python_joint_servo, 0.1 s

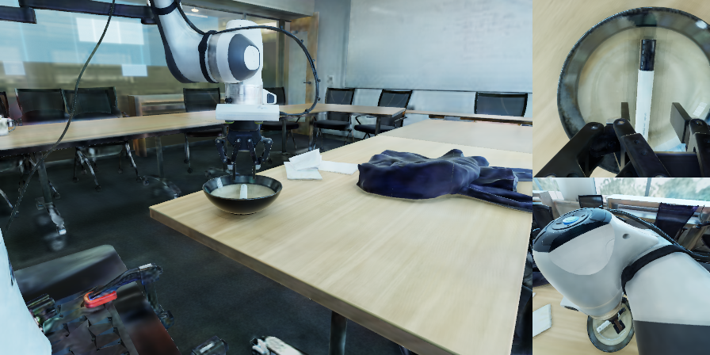R joints 18 25 9 -120 -6 143 -25, 518 264 91, -2 -1 -100, -82 58 1, 45. Camera 77 -371 321, 60 74 -29, 78 -63 0
arm.servo_j([0.310, 0.431, 0.163, -2.089, -0.105, 2.498, -0.438])
arm.gripper.move(0.045)

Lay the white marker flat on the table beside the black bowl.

arm.servo_j([0.335, 0.528, 0.141, -2.080, -0.131, 2.600, -0.388])
